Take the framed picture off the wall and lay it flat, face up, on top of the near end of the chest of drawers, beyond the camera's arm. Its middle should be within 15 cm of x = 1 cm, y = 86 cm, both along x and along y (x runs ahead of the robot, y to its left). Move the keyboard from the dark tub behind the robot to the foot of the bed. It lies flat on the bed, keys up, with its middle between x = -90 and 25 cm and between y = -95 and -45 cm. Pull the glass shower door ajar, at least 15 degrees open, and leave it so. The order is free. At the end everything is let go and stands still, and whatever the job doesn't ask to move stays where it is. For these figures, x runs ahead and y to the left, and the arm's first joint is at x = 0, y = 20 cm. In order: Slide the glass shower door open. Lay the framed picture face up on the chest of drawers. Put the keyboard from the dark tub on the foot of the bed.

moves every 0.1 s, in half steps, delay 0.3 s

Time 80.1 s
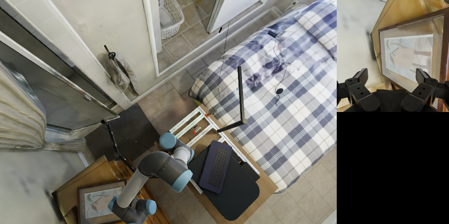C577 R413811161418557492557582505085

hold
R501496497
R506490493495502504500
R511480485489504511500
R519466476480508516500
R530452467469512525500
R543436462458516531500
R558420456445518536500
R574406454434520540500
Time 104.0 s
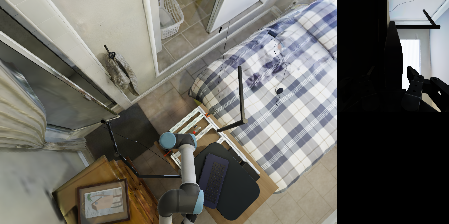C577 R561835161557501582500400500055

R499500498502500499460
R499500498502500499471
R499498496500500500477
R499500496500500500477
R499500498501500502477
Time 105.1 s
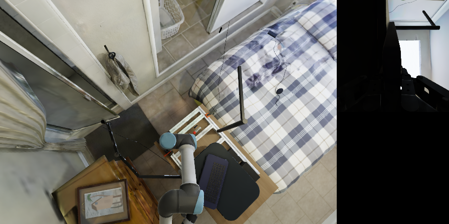C577 R561835161556501583501400500023

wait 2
R501460497
R502418499501502497490
R518384502
R532360505
R564360512502506499490
R592364516500508500490
R616370522500510500490
R632376526500510500490
R605406522500508500490
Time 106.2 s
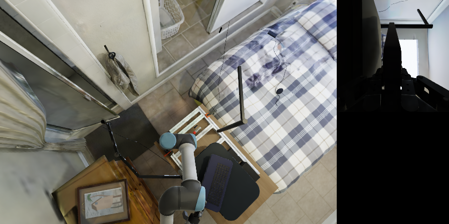C577 R566817161557500582500400500023

R609408522500508500490
R614406523500510500490
R625398525500510500490
R637390527500512500490
R642386529500512500490
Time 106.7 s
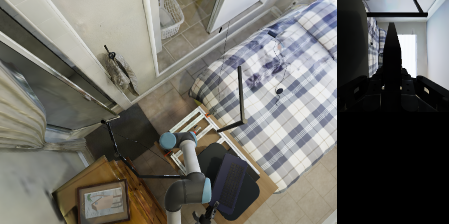C577 R583802164561500579500400500023

R609412522500508500490
R611410521500508500490
R614408523500508500490
R625400525500510500490
R600418519500508500490
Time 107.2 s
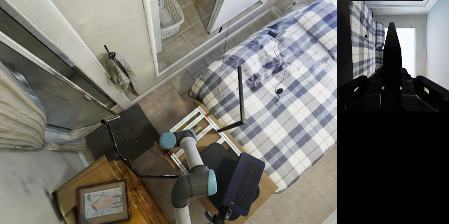C577 R603787168565500576500400500023

R572440515500506500490
R542464509
R521480505
R510488503
R504492500
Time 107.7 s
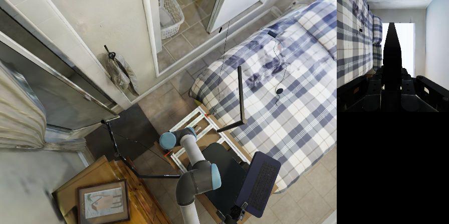C577 R617776171568499573500400499023

R503494501
R500496500
hold
hold
hold
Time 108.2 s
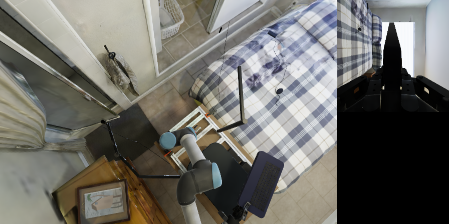C577 R619774171568499573500400499023

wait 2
R504506505
R524520523499494503490
R552540551497486503490
R588564588494478507490
R622592629491470510490
R652616673490462513490
R624600645491468510490
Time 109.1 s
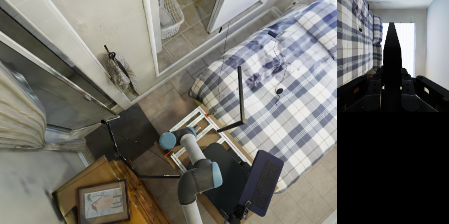C577 R622776175566501575501400501023

R636614681492462512490
R645628721489458511490
R616606685491466510490
R626622732488460509490
R592592677492470507490
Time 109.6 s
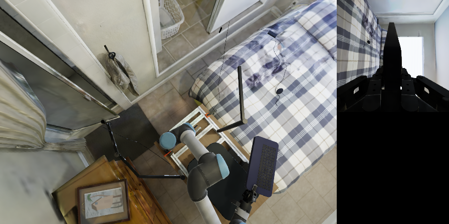C577 R642791198551509586505400507023

R600610732490462508490
R574586681493472505490
R581606743490464506490
R559584692493472505490
R559602754489464504490
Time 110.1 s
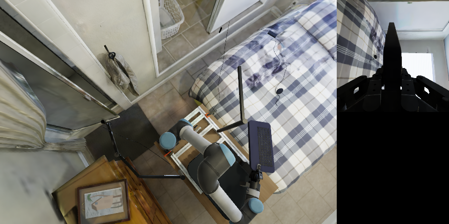C577 R659806229533516593507401515023

R540580699493472503490
R537598762491464504490
R523576703493474503490
R513592763491466504490
R506572704494474502490
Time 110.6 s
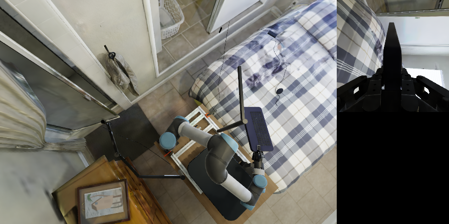C577 R668820266515522596505402522023

R492584756492468501490
R488566697494476500490
R469576743494470500490
R451582774494466500490
R454568726496472500490
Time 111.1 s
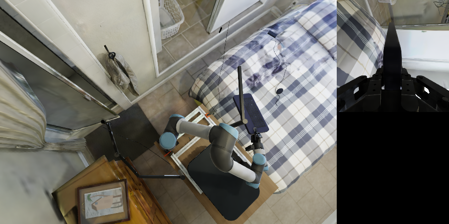C577 R669829297501526597502403526023

R438570740496470500490
R427566734496472500490
R420564726496472500490
R421556700497476499490
R432544653497482499490
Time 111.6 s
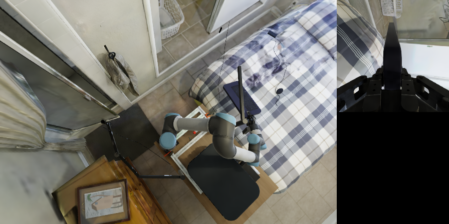C577 R662840336485530594496405530023

R453532600500488500490
R469522559500494500490
R483516532
R489512517
R493510509
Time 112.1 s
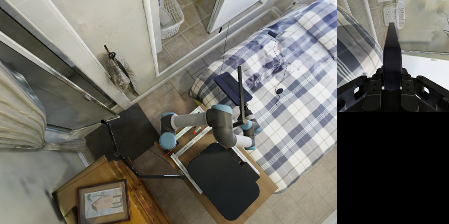C577 R654845356477531592492405530023

R496510506
R497508503
R499506503
hold
hold
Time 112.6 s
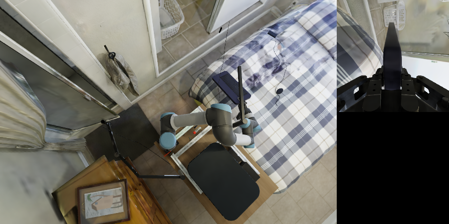C577 R653846358477531592492405530023

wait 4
R513496495499504498490
R524494491497508499490
R534492489497512497490
R542490486495514498490
R546488485494516496490
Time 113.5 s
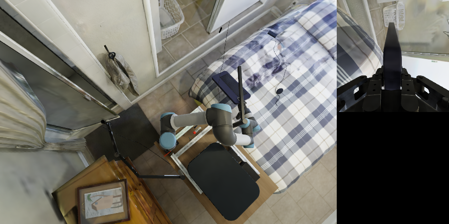C577 R653846358477531592492405530023

R549486481494518496490
R547486482496516495490
R547484482496518495490
R547484482496518495490
R549484481496518495490
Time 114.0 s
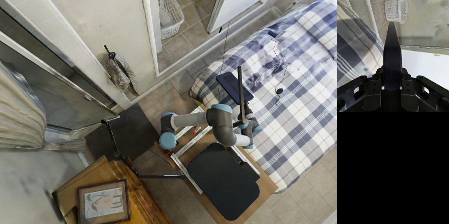C577 R660845356486534593494406534023

R549486481496518495490
R550486481494518496490
R549488481494520496490
R540490482494516496490
R540492480494518496490
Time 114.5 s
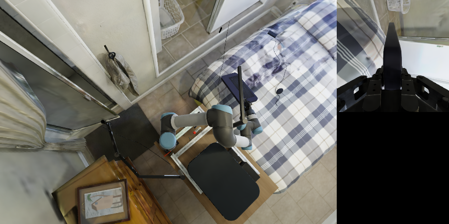C577 R666843354494536593495407536023

R541494480494520496490
R543494477493522494490
R546494476493524494490
R544494476493522494490
R544498475493524494490
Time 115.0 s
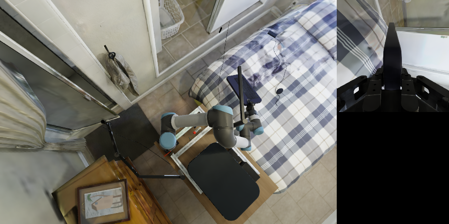C577 R672842352504539592496408540023

R542502475493522494490
R540504476494522496490
R538506477494520496490
R535506480494520496490
R528510483497514497490
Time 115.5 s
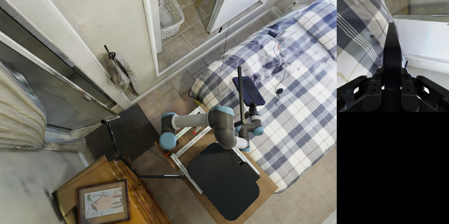C577 R679841349515542589498410543023

R521514488497510497490
R513518491499506498490
R510518492
R508518493
R506518493
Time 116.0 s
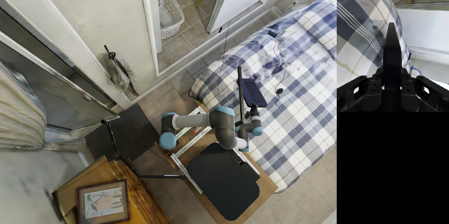C577 R683844347523544587501411545023

R506516493
R507514495499502498490
R507512495
R507510495
R505510496
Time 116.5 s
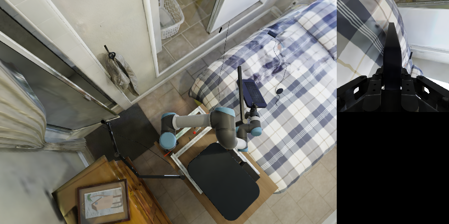C577 R683846347523544587501411545023

R505508496
R505508496
R505506496
R505506496
R505506496
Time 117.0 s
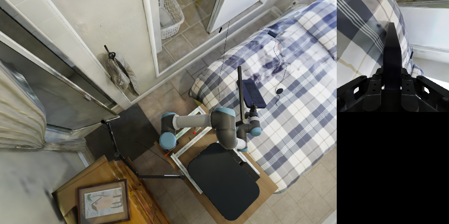C577 R683848347523544587501411545023

R505506496
R505506496
R505506496
R505506496
R505506496
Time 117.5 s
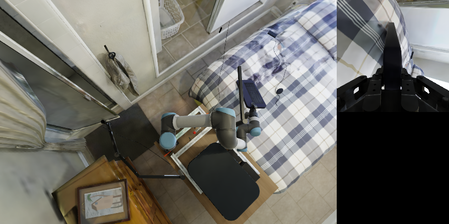C577 R683849347523544587501411545023

R505506496
R505504496
R505502496
R504500494
R504500494
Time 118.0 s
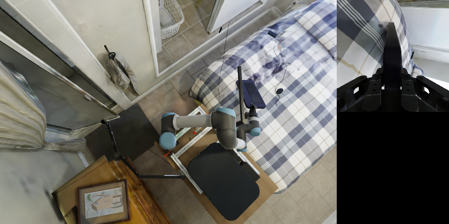C577 R683850347523544587501411545023

R504500494
R503500497
hold
hold
hold
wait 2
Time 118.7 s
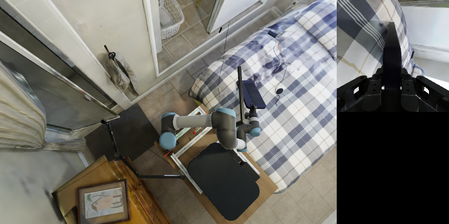C577 R684850346524544587501411545023

R500502500498502501517
R500504500497502499517
R499506498496502500517
R497508499496500500517
R497508499496500500513
R496508501
R496508501496500501500
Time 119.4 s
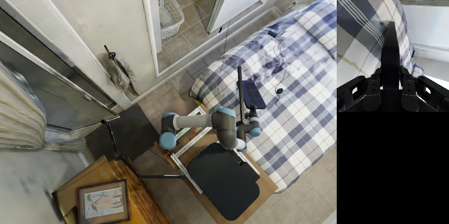C577 R684851346525545586501411546040

R496508501
R496508501496500501500
R496508501494498502500
R494508502
R494508502494498500500
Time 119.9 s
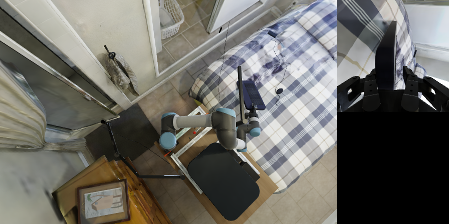C577 R684852345525546585501412548040

R497506503
R497502503
R497502503496500500518
R497502503496500500518
R497504503496500500518
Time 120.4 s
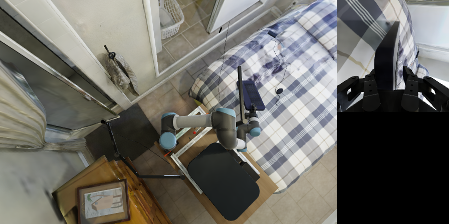C577 R684854344525549584501414550040

R495502504496498500518
R497502503496498500506
R497502503
R497502503
R497502503496500500500
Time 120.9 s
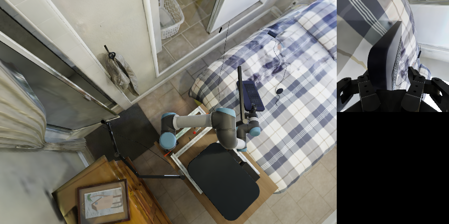C577 R684855344525551583501415552058

R497502503
R497504503
R497504503496498500500
R497504503
R494504502494498500500
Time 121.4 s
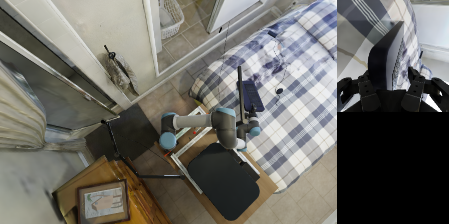C577 R684856344525552582501416554058

R497502503
R497502503496500501510
R497502503496500501510
R497502503496500501510
R497502503496500500510
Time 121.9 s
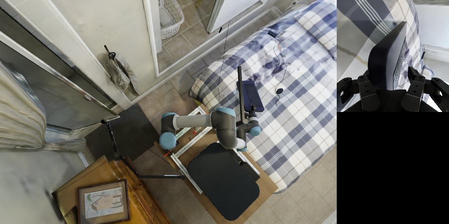C577 R684858344525554580501417555058

R497502503
R497502503
R495502504
R495504504497498499500
R495506504
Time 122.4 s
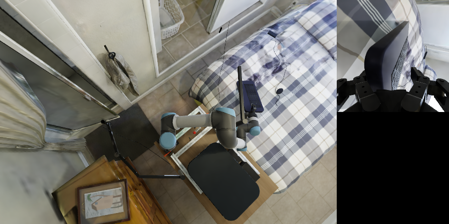C577 R684859343525555579501418557068

R495508504496498500500
R495508504
R495510504
R495510504496498501500
R495510504
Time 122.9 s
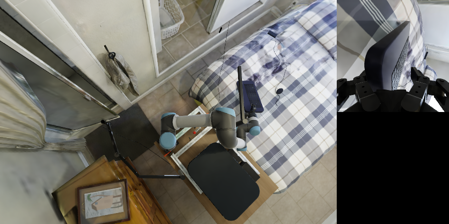C577 R684859343525556579501419558068

R495510504494498502500
R495510504
R497510503
R497510503
R497508503496500501500
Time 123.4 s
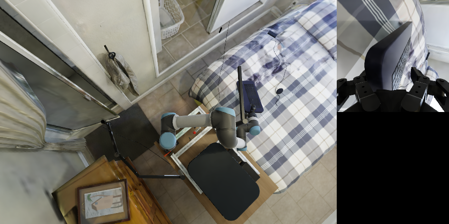C577 R684860343525558578501420560068

R497510503
R495510504496500500500
R495510504
R495512504496500500500
R495512504
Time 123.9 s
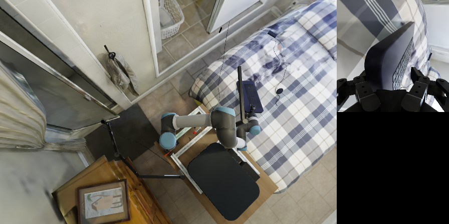C577 R684861343525559577501421561068

R495512504496498501511
R495512504496498501511
R493514505496498501511
R495514504496498501511
R495514504
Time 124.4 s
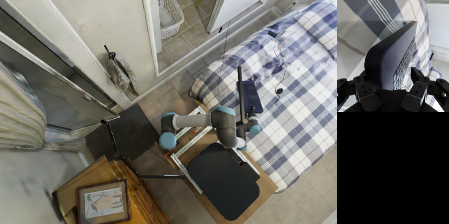C577 R684862342525561575501422563068

R495512504496500501500
R495512504
R495512504496500501500
R495512504
R495512504496498501500
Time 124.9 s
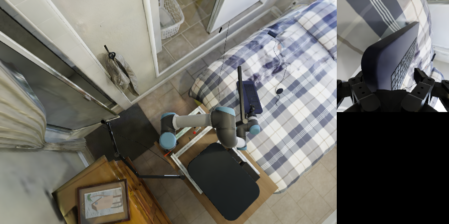C577 R684864342525562574501423564078

R495512504
R496512506496498501500
R496514506
R495514504496498501500
R495514504
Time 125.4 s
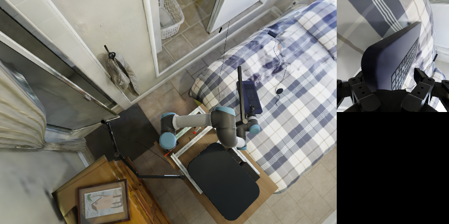C577 R684865342525563573501424565078

R495512504496500501500
R495512504496500501500
R495512504494500502500
R495512504
R495512504
